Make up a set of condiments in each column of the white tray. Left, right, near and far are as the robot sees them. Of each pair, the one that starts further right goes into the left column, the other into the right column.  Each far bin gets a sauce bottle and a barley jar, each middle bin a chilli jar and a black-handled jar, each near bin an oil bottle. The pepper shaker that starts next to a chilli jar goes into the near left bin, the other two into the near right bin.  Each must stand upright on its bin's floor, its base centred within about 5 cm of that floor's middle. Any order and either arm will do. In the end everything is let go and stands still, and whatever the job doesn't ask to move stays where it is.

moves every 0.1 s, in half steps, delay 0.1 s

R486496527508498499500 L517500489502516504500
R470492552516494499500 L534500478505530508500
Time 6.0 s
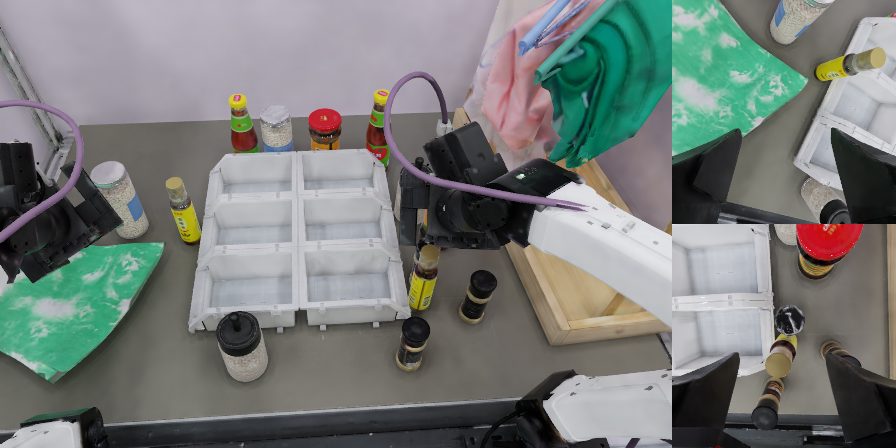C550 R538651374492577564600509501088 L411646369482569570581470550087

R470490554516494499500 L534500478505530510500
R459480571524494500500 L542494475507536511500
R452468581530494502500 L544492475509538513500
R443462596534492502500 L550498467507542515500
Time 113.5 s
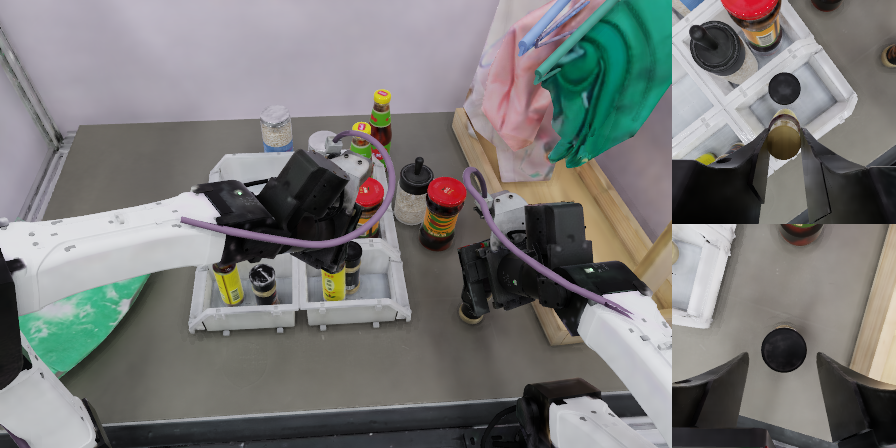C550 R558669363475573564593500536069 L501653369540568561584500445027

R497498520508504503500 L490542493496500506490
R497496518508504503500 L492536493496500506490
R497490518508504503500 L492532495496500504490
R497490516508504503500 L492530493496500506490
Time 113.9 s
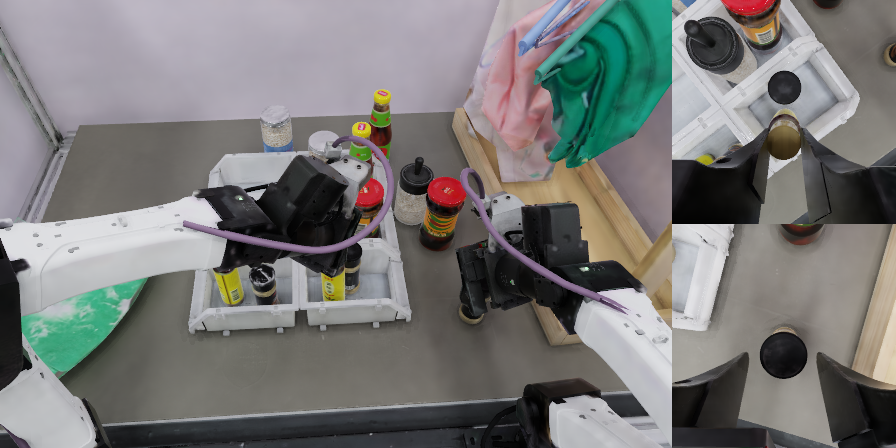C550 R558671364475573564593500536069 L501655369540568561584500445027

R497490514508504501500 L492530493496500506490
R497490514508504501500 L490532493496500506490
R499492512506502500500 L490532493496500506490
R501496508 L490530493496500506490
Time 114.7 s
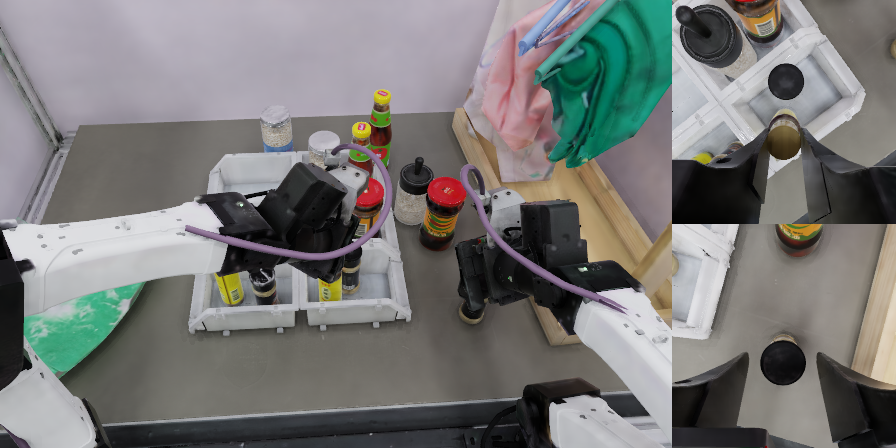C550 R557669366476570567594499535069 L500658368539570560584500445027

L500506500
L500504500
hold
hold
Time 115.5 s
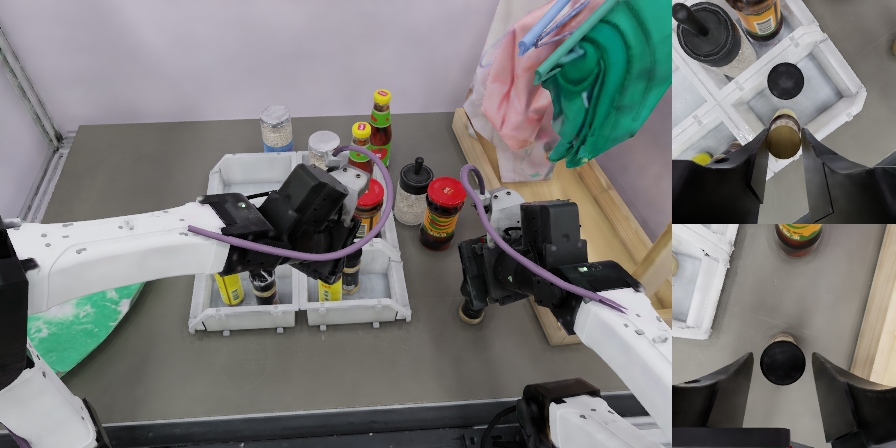C550 R558669366476570567594499535050 L500658368539570560584500445046

R500500500500500500460 L496504498498500502523
R500502500500500500460 L494506496498500504519
R500500500500500500460 L494506494498500504512
L494506496
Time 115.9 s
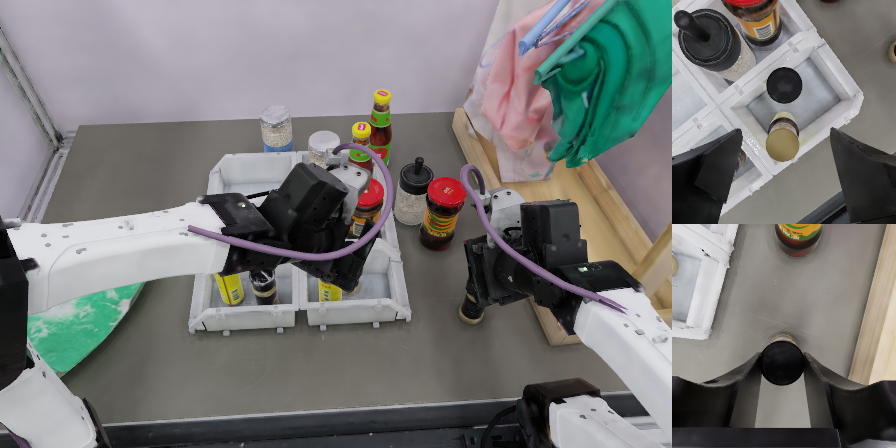C550 R558669366476570567594499535041 L501658369540569561584500445085

L492506497
L492506495
R498484502 L503486516500498502500
R498468506504500500490 L512466537502496502500
R496450504 L516450561508492499500
R494432504502498500490 L513442577512492495500
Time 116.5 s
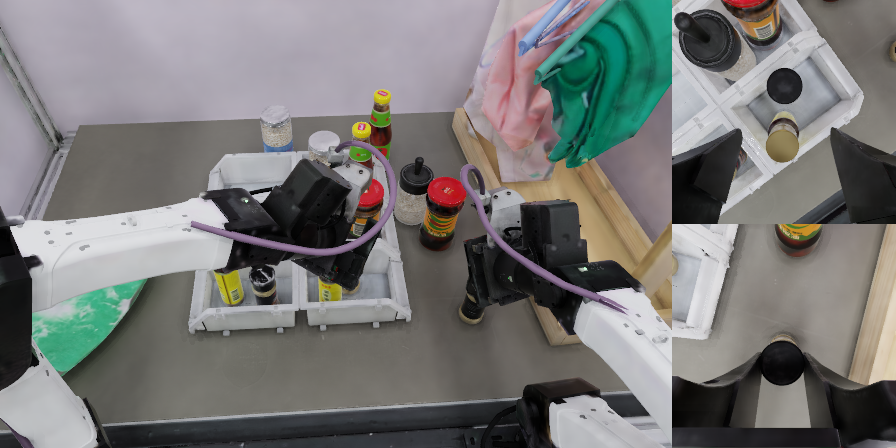C550 R558669366476571566594499535041 L502656370539570560584500446086

R487412509 L493450580512492495500
R479396515508494503490 L480456581514492497500
R469402516508492503490 L474456580514496497500
R463412513504490502490 L477454579516498497500
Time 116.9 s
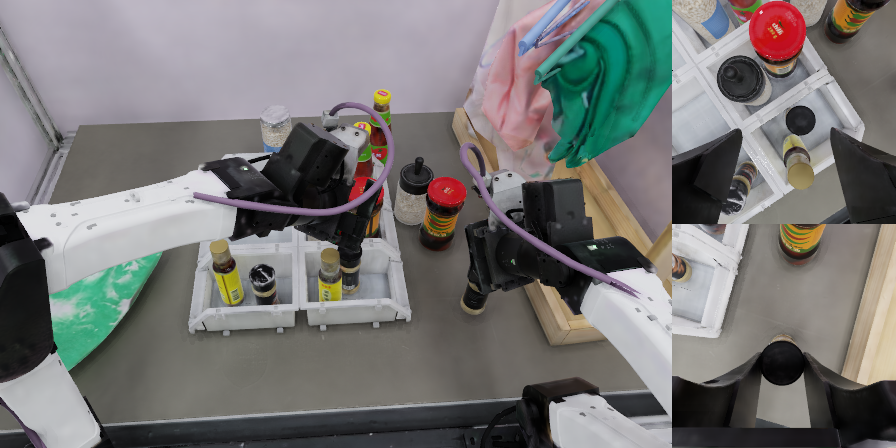C550 R556660367475571566593499536041 L501650382537565566587499452086

R457430511502492502490 L475452578516500495500
R455440513502494502490 L476452581519500493500
R455448513504494502490 L476452583521502491500
R455450517506496502490 L476452585523502492500
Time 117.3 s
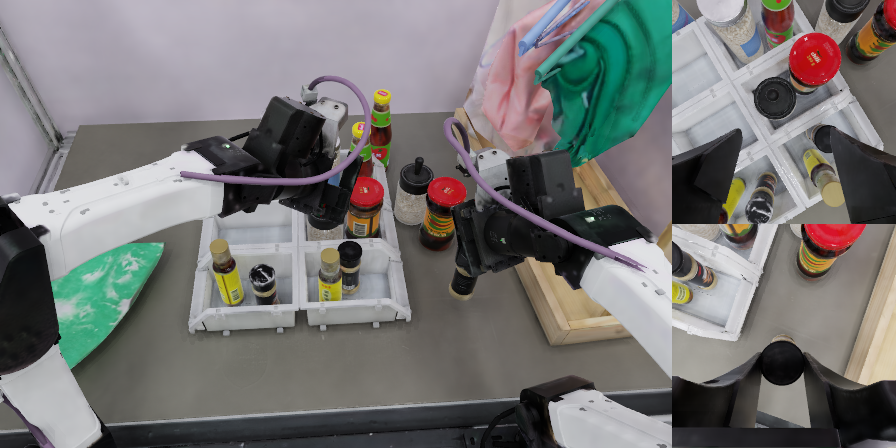C550 R549653368471572563591500542041 L494646392535562570590500456086

R454450521508496503490 L476452587523502490500
R452448523508496503490 L476452589525502490500
R452448525510496505490 L474454590525502490500
R450446525510496505490 L474458592527502490500
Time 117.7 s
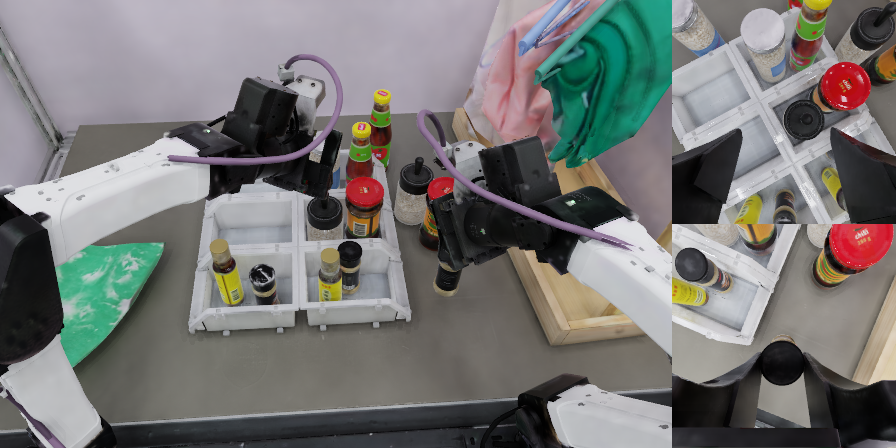C550 R543651369469574560589500546041 L488643402534557575591500459086

R450446525510496505490 L474460592527504490500
R446444526512496505490 L473462594527502490500
R446444526512496507490 L475462595529502490500
R446446524512496507490 L475462597531502490500
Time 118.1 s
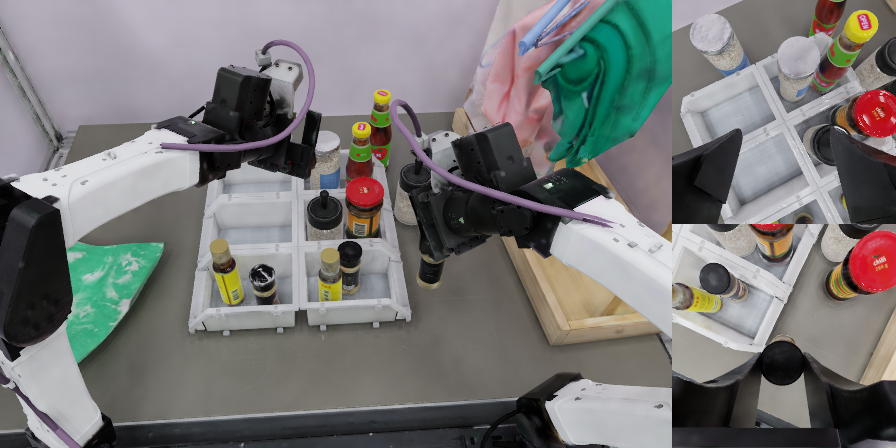C550 R535649371467574558587499550041 L481643414533551579592499462086

R446448522512496507490 L475466597531502492500
R442446522512496507490 L475466599531500492500
R441448518512496507490 L479470599533500492500
R439448514511496509490 L481474599533498492500
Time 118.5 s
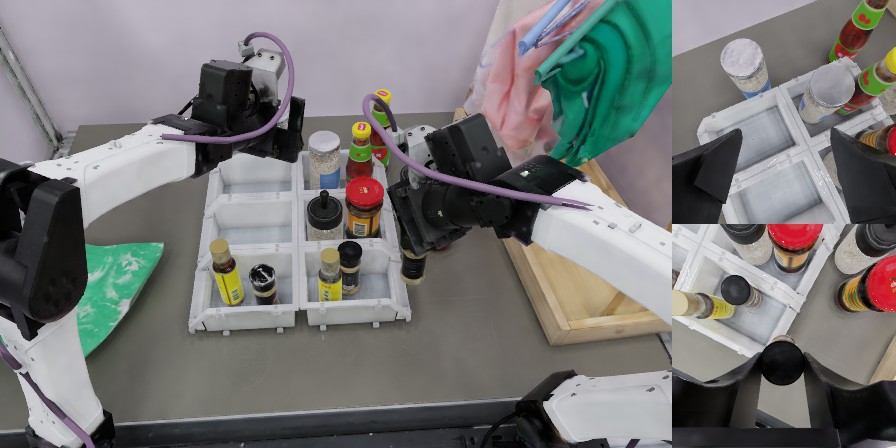C550 R528648372465575556584499553041 L475645426532545584594499465086

R457454513511498509490 L491470574528502494500
R461456507511500509490 L493472570526500494500
R463458508511500509490 L496468564526502494500
R460458505511498509490 L495468568526500494500
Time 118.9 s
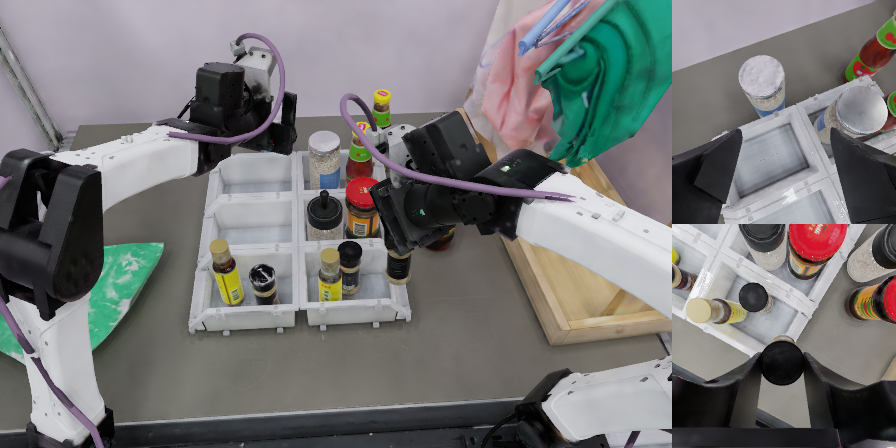C550 R523647371464575555583499556041 L472648435530540587595499468086

R465458508511500509490 L496472556524500498500
R471458510513500509490 L497474548522500498500
R473456510513502511490 L499470544520502497500
R471456510513502511490 L497466544522502498500
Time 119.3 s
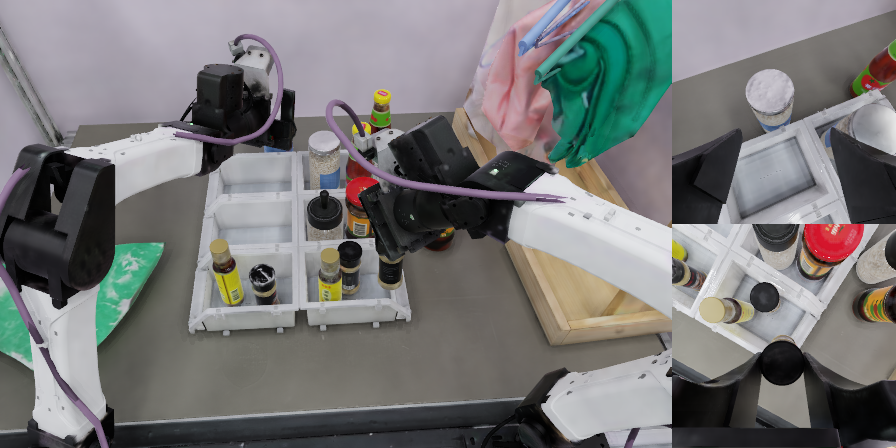C550 R519648369463576554582499558041 L471650440530536589595499469086

R471458510513502511490 L495470544520500499500
R473458512513502511490 L495472540518500499500
R473460512513502511490 L497472538518500499500
R473460512511502511490 L495472538518500499500
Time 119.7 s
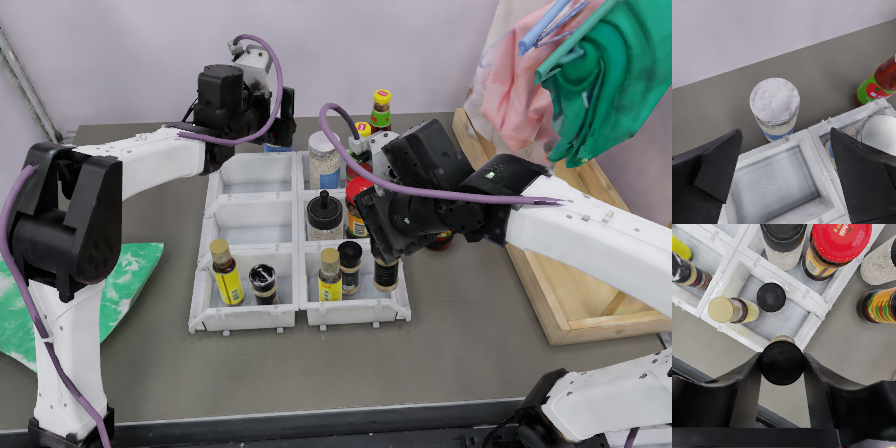C550 R518647368463576554581499558041 L471651444529533590595498470086

R475462512511500509490 L494472536518500499500
R477462514511500509490 L494470532518500499500
R481460517511502509490 L496468528516502499500
R483458517513502511490 L498464524516502501500
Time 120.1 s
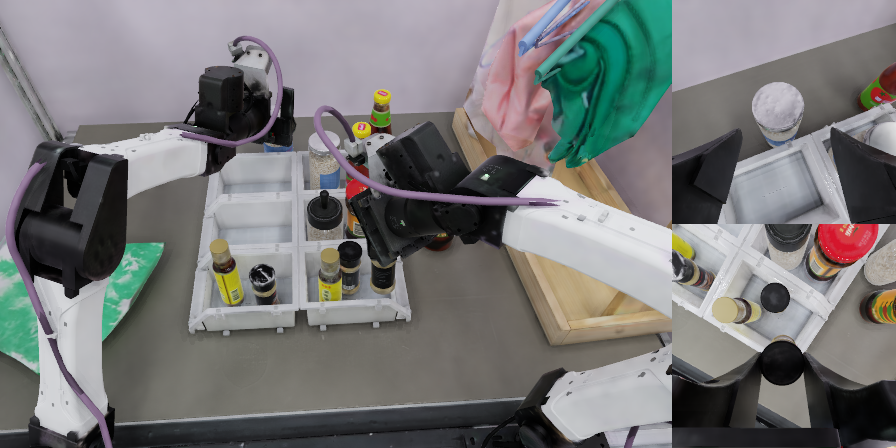C550 R517648368463576553581499558041 L470652446529532590595498470086

R483456517513502511490 L498464522516502501500
R481456517513502511490 L497466520514502501500
R483458515511502511490 L497468520514502501500
R487468511509502509490 L499472518512502501500
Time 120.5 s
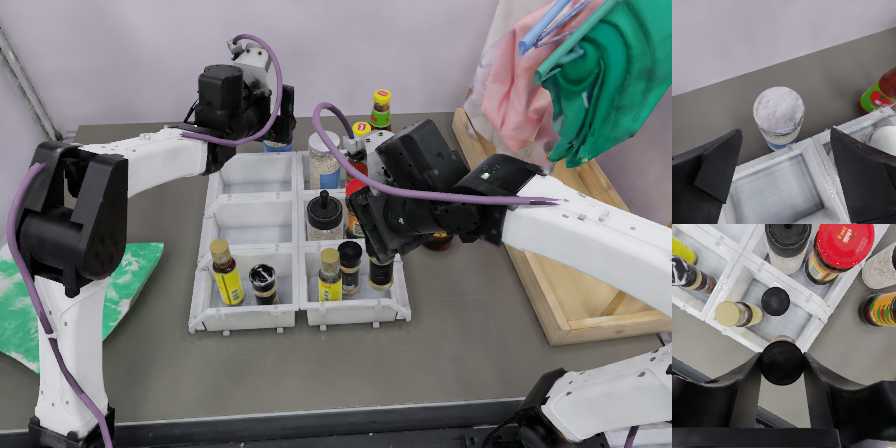C550 R515646369462574555581499558041 L470650447529530591595499470086

R496482506506502504490 L499482512508502501500
R502496500 L502492504
hold
L502504498
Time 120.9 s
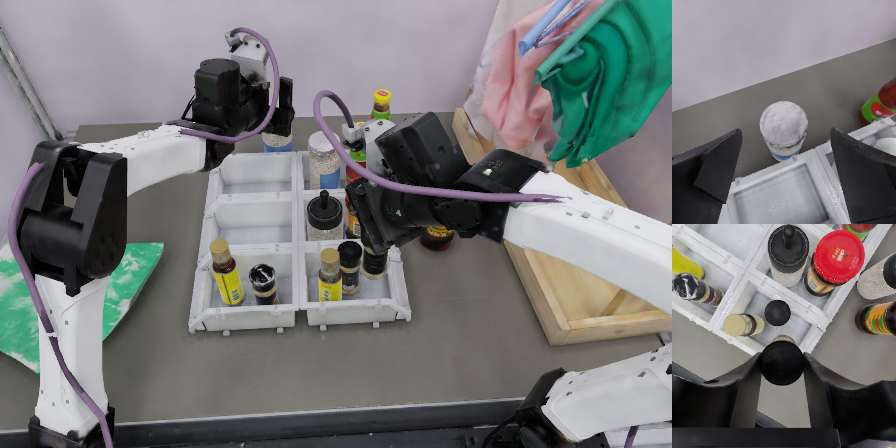C550 R514643370460571558582499557041 L470647449529525592595501470086

L500504498
L500504498
hold
hold
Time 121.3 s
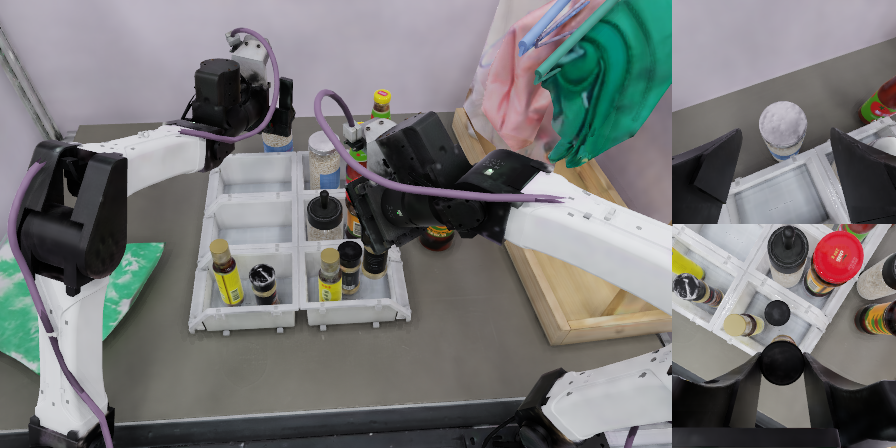C550 R514642370460571558582499557041 L470647449530525592595501469086

R502504498
R500504498 L500504498
R500504498
R500504498
R500504498
R500504498
R500504498
R502504498
R502504500
R502504500
R500526500 L502516506
R500550502496500498490 L503526512
R500572502 L505538518
R498580504 L506538522
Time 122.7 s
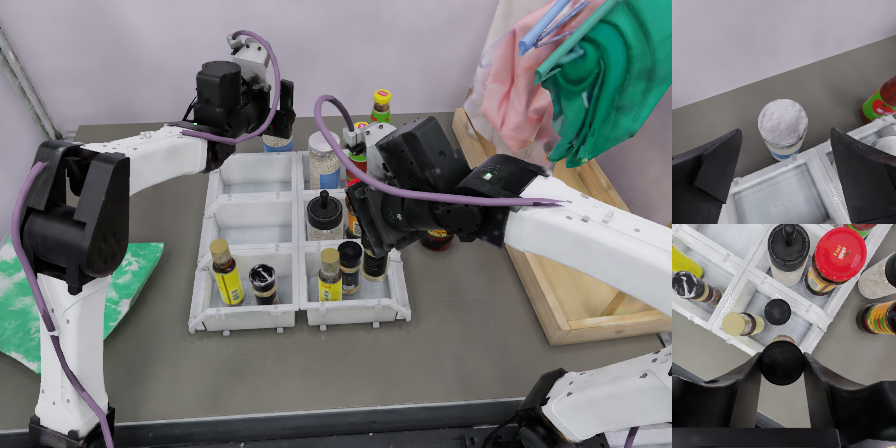C550 R514646369461571558582499557041 L470650449529527592595501469086

R493576508 L506528524
R491568511504500506490 L506512526510500497500
R489548513504500506490 L506492524512500495500
R489542513504500506490 L504486524512500495500
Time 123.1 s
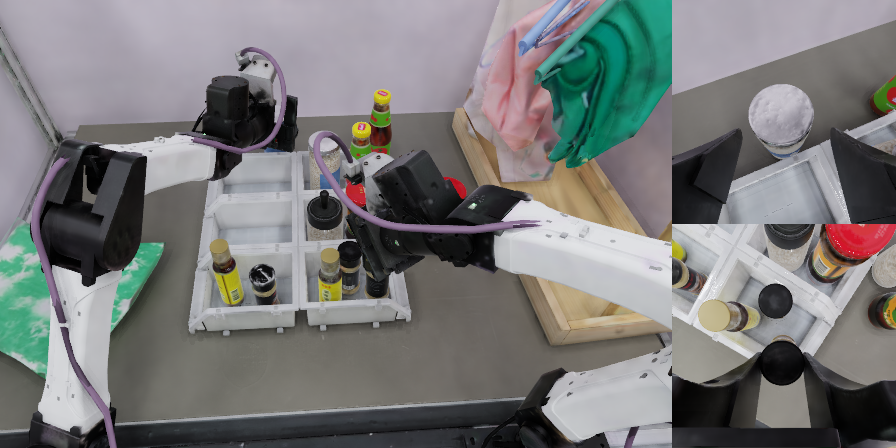C550 R515657368462573557582498557041 L471659451529531591595501469086

R487534513504500506490 L504484522512500497500
R491538511 L504486522510500497500
R495540510 L503492518508500497500
R495532508 L501490516508500497500
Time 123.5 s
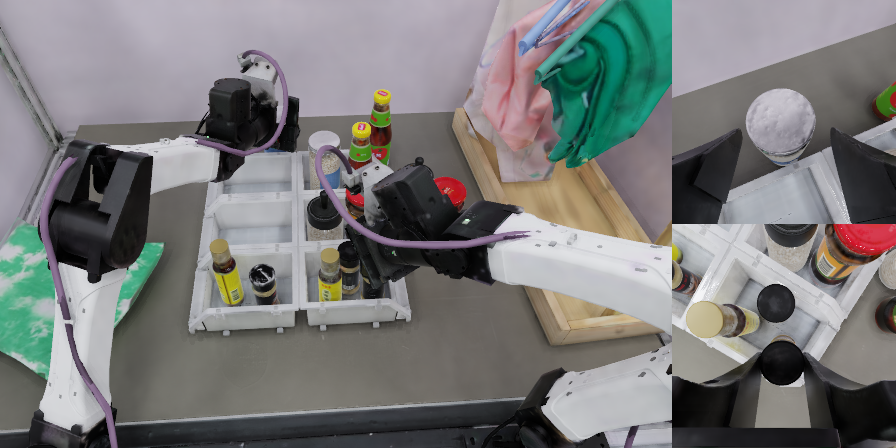C550 R514662369461572558582499557041 L472660453529529591595501469086

R495526508 L501490514508500497500
R496526506 L501488516508500497500
R498530506 L503490518508500497500
R498534504 L503492518508500497500
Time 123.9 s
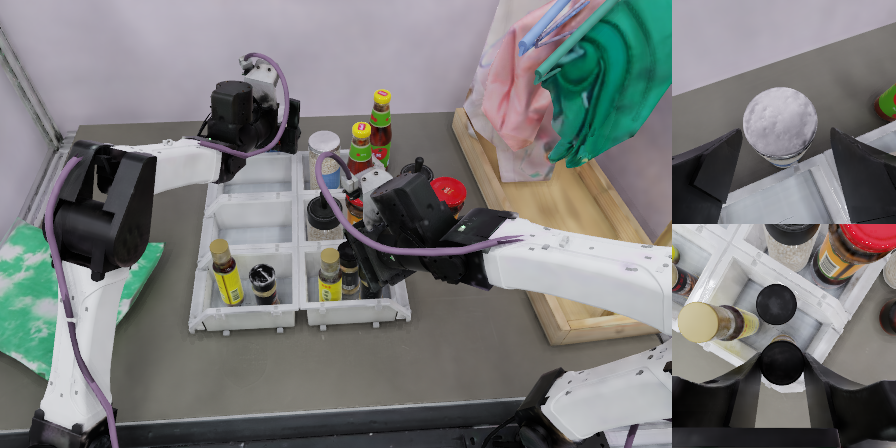C550 R514664369460571558582499557041 L472662453529529591595501469086

R500532504 L501492516508500497500
R500524504 L501488514508500497500
R500518504 L499482512508500497500
R500514504 L499478512510500497500
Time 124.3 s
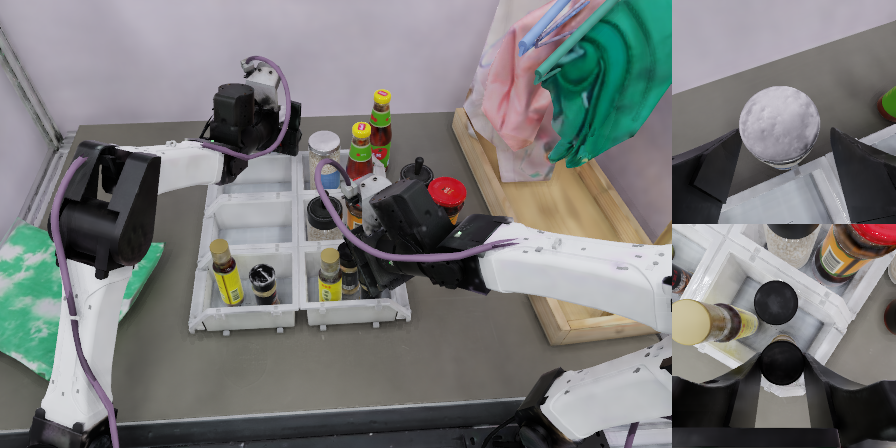C550 R514667369460571558582499557041 L472664454529530591595501469086

R500516504 L499476512510500497500
R502516502 L499478510508500497500
R502516502 L499482508506500496500
R502516500 L502488506
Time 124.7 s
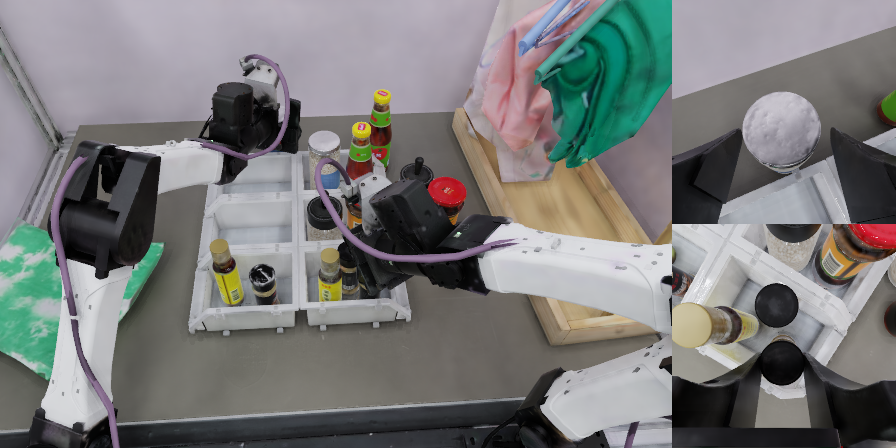C550 R513667370460570559582499557041 L472662455529527592595501469086

R500510500 L502494502
hold
L502504498
L500506498
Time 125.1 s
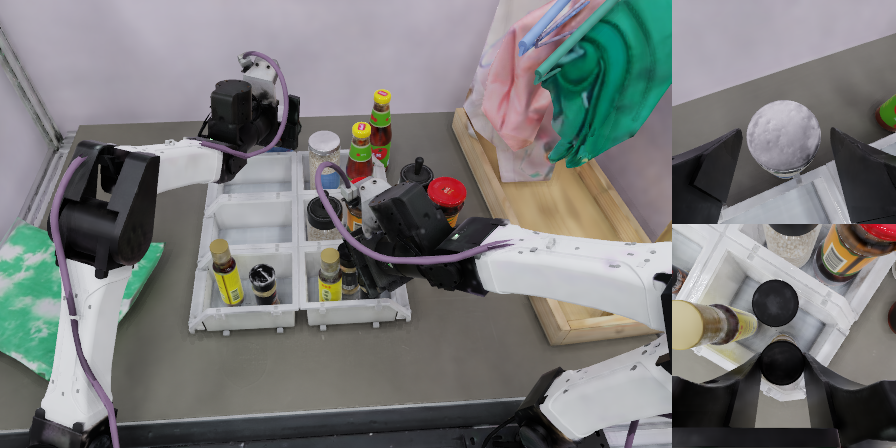C550 R514668370460571558582500557041 L472661456530525592595501469086

L500506498
L500504498
L500504498
L500504498
L500504498
L500504498
L500504498
L500504498
L500504498
L500504498
L500504498
L500504498
L500504498
L500504498
R502500500500500500517 L500504498500500502460
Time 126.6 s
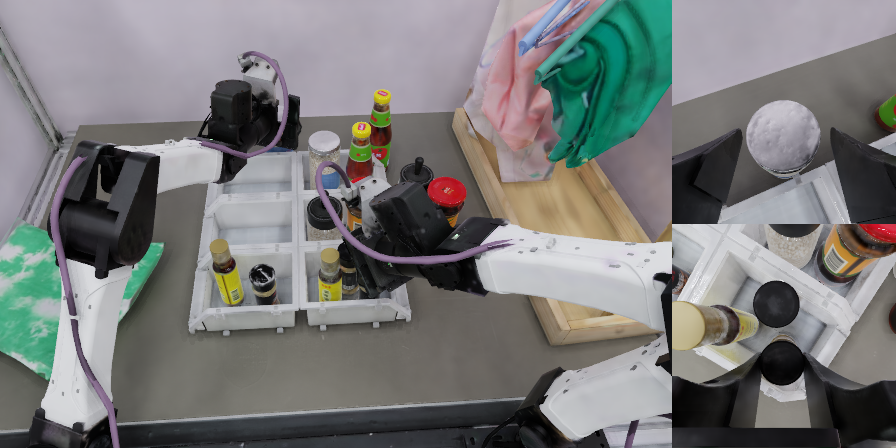C550 R513668370460571558582500557041 L472661456530525592595500469086

R502500500500500500517 L500504498500500502460
R502500500500500500517 L500504500500500502460
L500504498500500502460
L500504498500500502460
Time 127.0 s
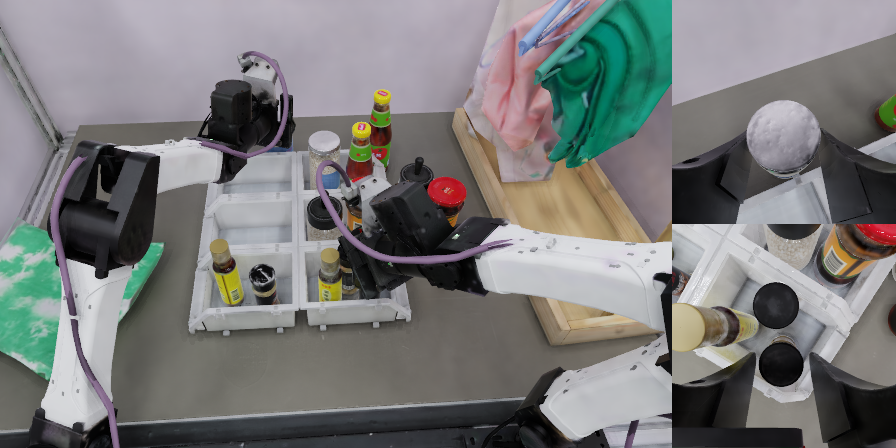C550 R513668370459571558582500557055 L472661456530525592595500469059

L500504498500500502460
L500504500
R506480494498502498500 L502470506508500499490
R509458491496502496500 L503438514516500495490
R514430501500508498500 L503424518514500495490
R515402513506512502500 L503412520512500497490
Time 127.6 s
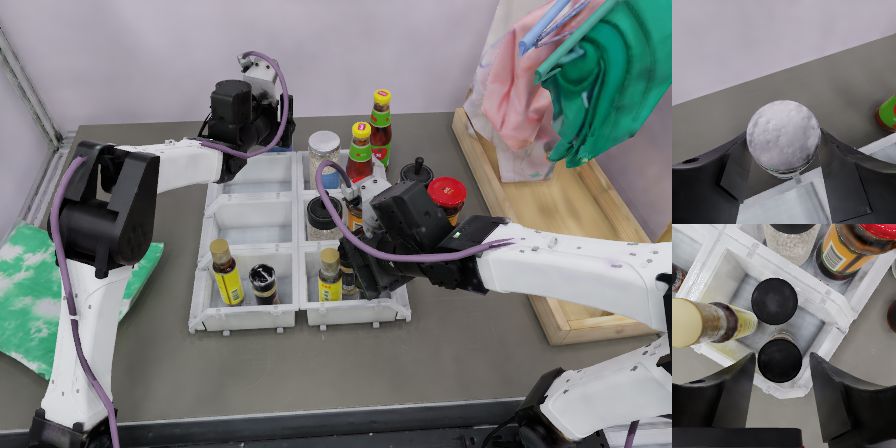C550 R514667369460572557582500557055 L472661456530525592595500469059

R519402519510514505500 L504406522512500497490
R536424529510520503500 L502378528514500497490
R550446535508526503500 L500350534516500495490
R542468527504522500500 L500358532518500495490
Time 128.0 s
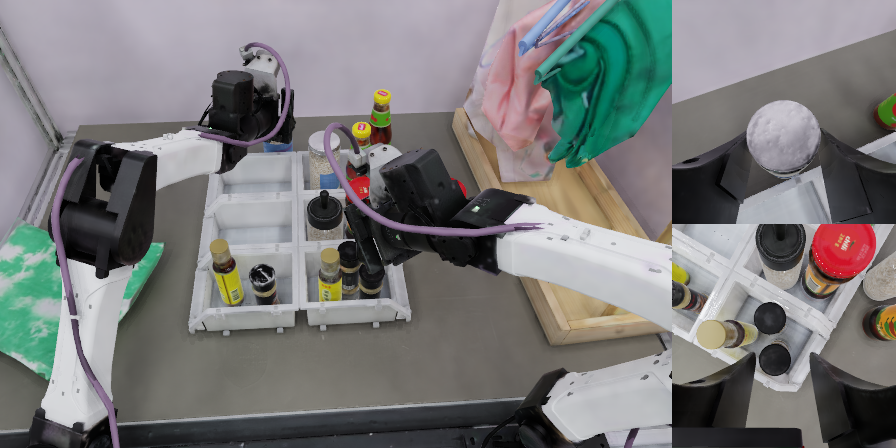C550 R515654373460567563584500554055 L472658457529530591595500469059

R531472520504516500500 L496370526520500495490
R525468520506516502500 L489374521518500495490
R530464530508518505500 L480366523514498497490
R539460539510522505500 L476336528518498495490
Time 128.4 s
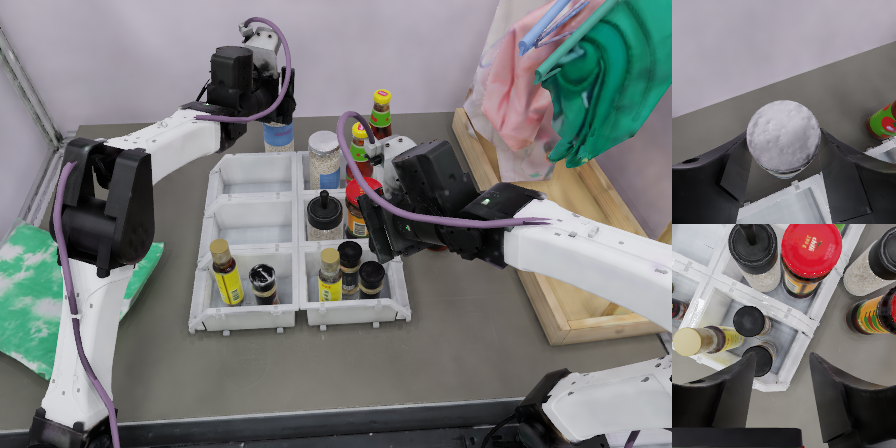C550 R520653377465567566588499548055 L473650459529531590595500469059

R530462530510518505500 L480346527522498494490
R517464521510512505500 L485374515522500496490
R516462525512514507500 L480388499518500495490
R527458538514518507500 L473382484518498497490
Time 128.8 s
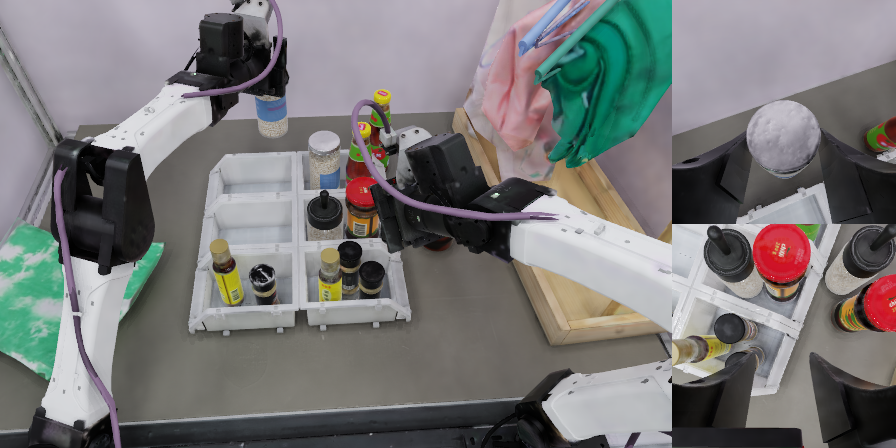C550 R525652380469566569591498542055 L470639462527529592596500471059

R535456546516522507500 L469356482522498496490
R523458538516518507500 L471344488528498494490
R508460527514512507500 L479336491533498492490
R499462518512506505500 L484330493537500490490
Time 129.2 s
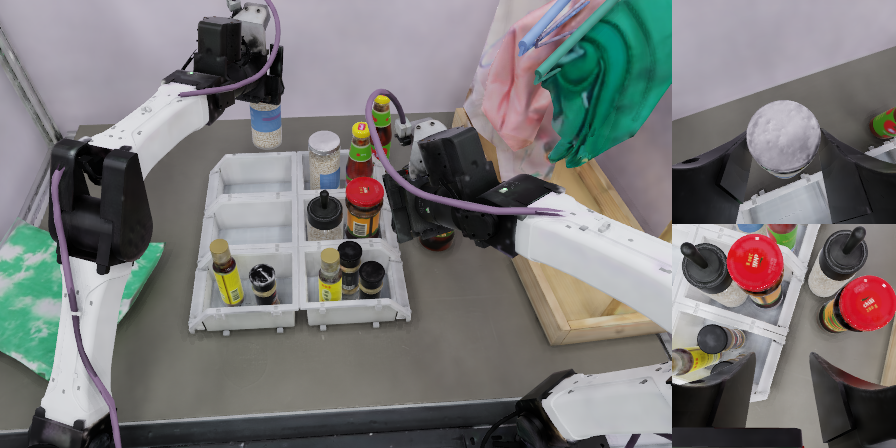C550 R529651384474564573594498535055 L467643461526537589596500472059

R499464514510506505500 L490330495537500490490
R499466514510506505500 L492334495537500490490
R499466514510506505500 L492338495537500490490
R497470510508506505500 L494344496535502492490
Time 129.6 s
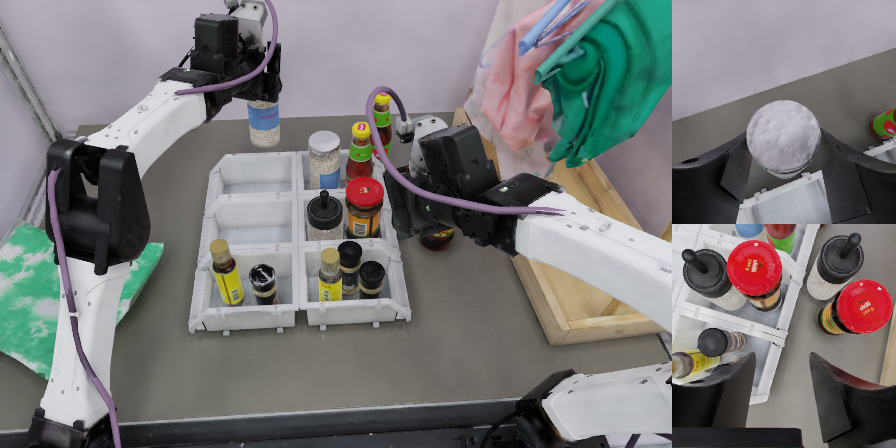C550 R529650385475563574594498534055 L466640460526536590596500473059

R516472525510512505500 L484354475531500492490
R535476541512520505500 L473380454524498496490
R550480556514526505500 L469432432512496497490
R558480564516530505500 L467492424
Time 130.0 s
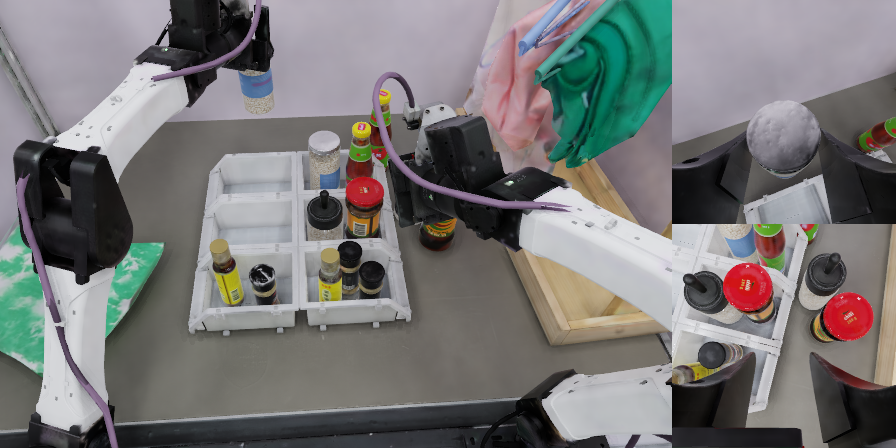C550 R532645389478558579596498528055 L464617456526521594596500473059

R553486568518530505500 L471546430490496503490
R551492572520530505500 L472578438486496505490
R546512567516526503500 L474592446486494503490
R540528557512522503500 L475588454490494503490
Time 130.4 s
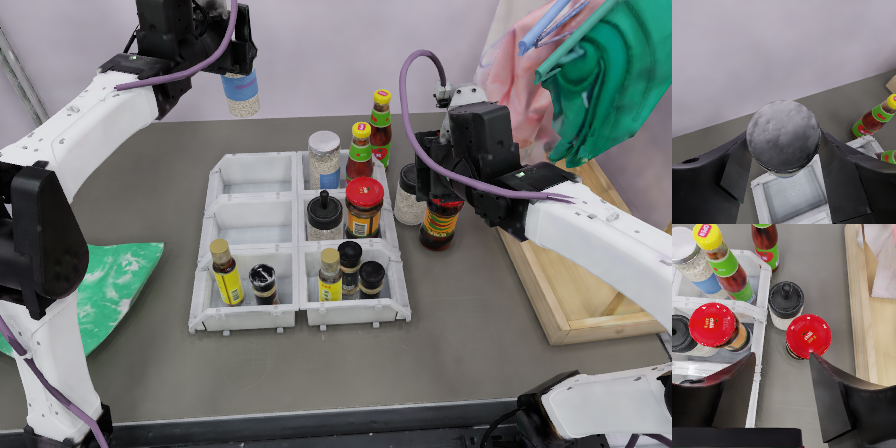C550 R541641399490549587599499512055 L459614443526521594596501473059

R531540542508518501500 L476572464494494502490
R524554528502514500500 L482558477496494500490
R519558517500510498500 L483552487
R515556513498508498500 L487552491
